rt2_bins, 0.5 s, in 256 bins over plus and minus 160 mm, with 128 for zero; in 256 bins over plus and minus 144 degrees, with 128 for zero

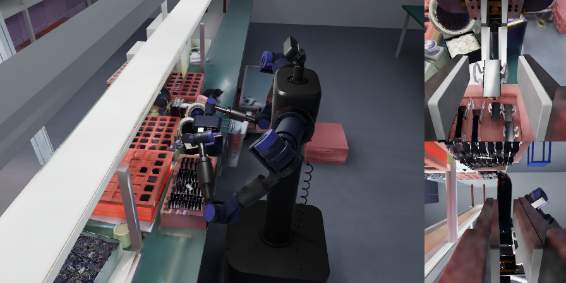R 393 -133 116, 0 96 -27, -100 0 0, 10. L 392 -81 164, 1 -85 -53, -100 0 -2, 33. Camera 108 1551 1277, 12 -82 -56, -99 -14 0

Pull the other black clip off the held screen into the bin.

0 128 128 126 128 128 128 255 129 126 132 128 128 128 255
